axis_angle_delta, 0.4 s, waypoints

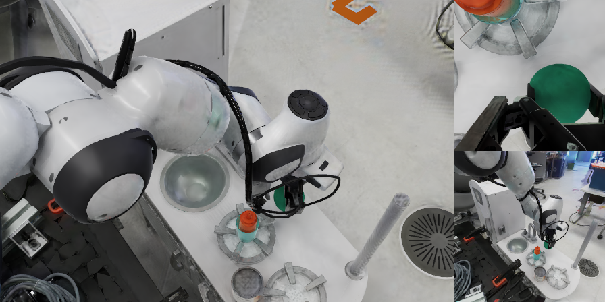R 691 4 66, -1 0 -100, 49 87 0, 56. Camera 290 -349 1124, 29 43 -86, 83 -56 0

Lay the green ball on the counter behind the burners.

position: 0.7 -0.8 -2.7; rotation: 0.07 -0.06 -1.00 1.6; gripper: 1.6
